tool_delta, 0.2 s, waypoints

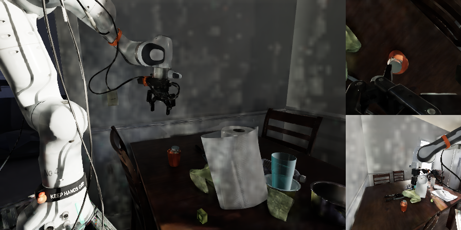R -67 180 883, -9 99 8, -85 -12 51, 88. Camera 497, 0 21 98, 100 2 0

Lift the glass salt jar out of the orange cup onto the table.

R467491529504500499500
